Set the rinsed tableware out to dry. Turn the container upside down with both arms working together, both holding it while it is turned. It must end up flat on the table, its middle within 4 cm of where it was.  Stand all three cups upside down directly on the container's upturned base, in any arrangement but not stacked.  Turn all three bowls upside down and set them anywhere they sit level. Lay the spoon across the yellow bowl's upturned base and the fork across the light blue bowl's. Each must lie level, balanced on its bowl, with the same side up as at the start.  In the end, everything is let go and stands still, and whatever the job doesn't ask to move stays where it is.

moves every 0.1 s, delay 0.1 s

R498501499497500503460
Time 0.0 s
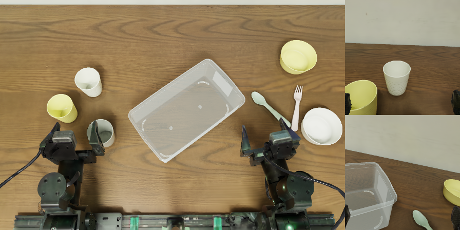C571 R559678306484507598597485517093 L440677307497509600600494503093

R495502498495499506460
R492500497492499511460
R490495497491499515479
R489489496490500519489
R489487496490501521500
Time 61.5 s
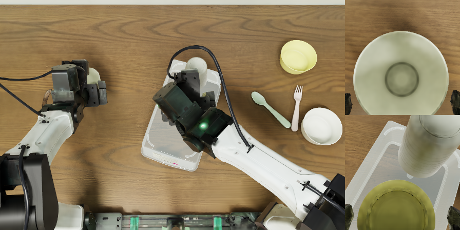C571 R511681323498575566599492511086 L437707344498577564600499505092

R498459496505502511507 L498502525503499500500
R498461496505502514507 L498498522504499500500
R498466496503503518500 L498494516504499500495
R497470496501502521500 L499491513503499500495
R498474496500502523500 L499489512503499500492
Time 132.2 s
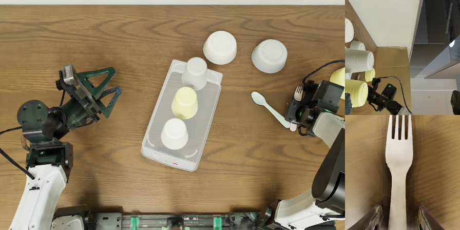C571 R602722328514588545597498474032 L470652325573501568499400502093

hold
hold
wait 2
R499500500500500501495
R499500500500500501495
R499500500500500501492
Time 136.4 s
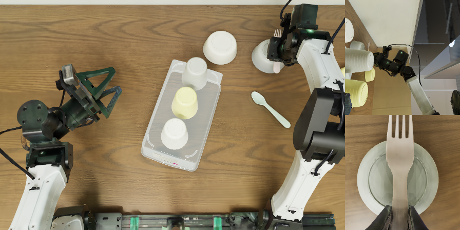C571 R586705371506590543599500487015 L470652325573501568499400502093

R502493514504500498500
R503491512504500498500
R503490511504500498500
R503490511504500498500
R503490511504500498500
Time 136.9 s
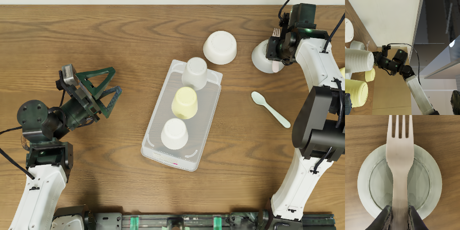C571 R585706372506590543599500487015 L470652325573501568499400502093

R503492509503500498500
R502496505
R501499502
hold
hold
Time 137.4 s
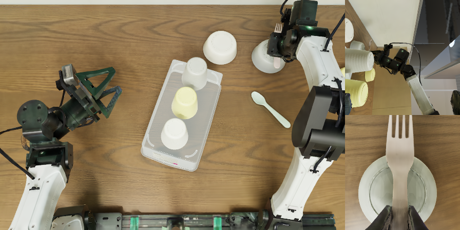C571 R586704375507589546599499487015 L470652325573501568499400502093

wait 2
R498507498
R497515495
R496522491
R496530485495500501500
R498522487496500501500
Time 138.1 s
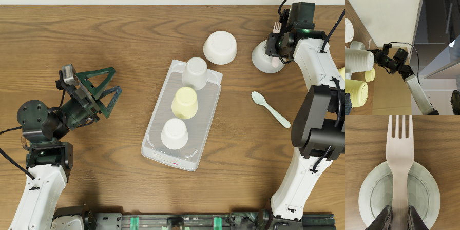C571 R586706377508587549599499487015 L470652325573501568499400502093

R499517489496500501500
R499514489496500501517
R499513489496500501517
R499513489496500501511
R499513489496500501500
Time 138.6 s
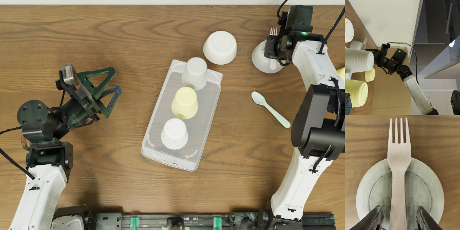C571 R586708376507587549599499487031 L470652325573501568499400502093

R499509491497500500500
R499504495
R500495497
R500488496
R500475497
R500462499
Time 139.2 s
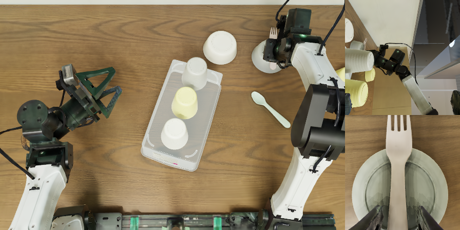C571 R585710374507589546599499487032 L470652325573501568499400502093

R501450497503495500500
R502439497507489500500
R504442487509483500500
R505448478511478500500
R506463478509482500500
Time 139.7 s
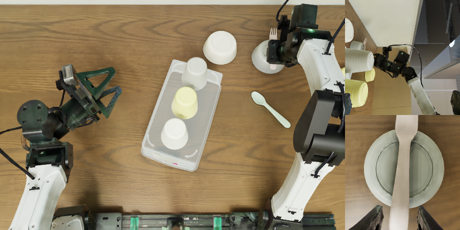C571 R584702367503591541600499497032 L470652325573501568499400502093

R504478474506480501500
R501486469505478501500
R501485474505481501500
R502480474507480501500
R501480471508478501500
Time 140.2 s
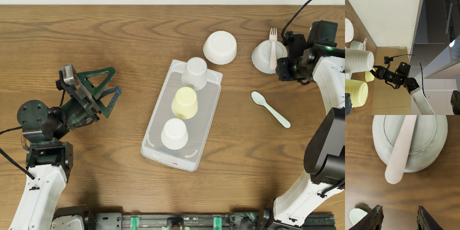C571 R587701353492591540598500518032 L470652325573501568499400502093

R501482476507481501500
R501482474508480501500
R500485469507477501500
R500485473506481501500
R501484473507479501500
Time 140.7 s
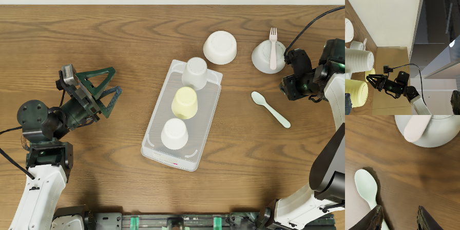C571 R588702340482591538592502539032 L470652325573501568499400502093

R500486469507477501500
R500487473507481501500
R499489478508481501500
R497492481507482501500
R497495481507483502500
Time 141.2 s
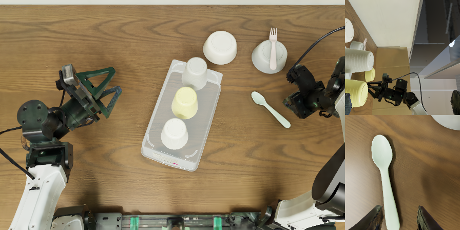C571 R589703329473590534581502558032 L470652325573501568499400502093

R497492487507487501500
R496493493507491501500
R496494499506494501500
R496495500506496502500
R498496503506497501500
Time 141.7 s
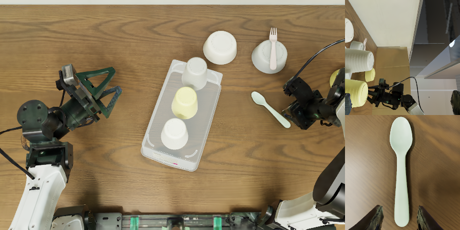C571 R588707323468590531573502568032 L470652325573501568499400502093

R497497502505498502500
R497497503505498502500
R497499503504498502500
R497498503504498502500
R498496502503499502500
